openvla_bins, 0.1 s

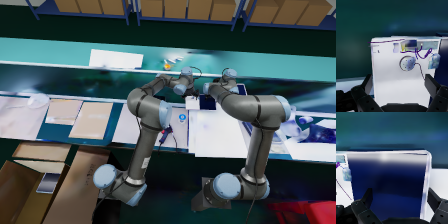R 350 -90 1340, -24 54 80, 97 18 17, 88. L 187 -98 1343, 20 57 80, 98 -8 -19, 87. Camera 1079, 2 -57 -82

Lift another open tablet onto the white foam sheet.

131 131 126 128 129 129 255 131 131 126 128 128 128 254
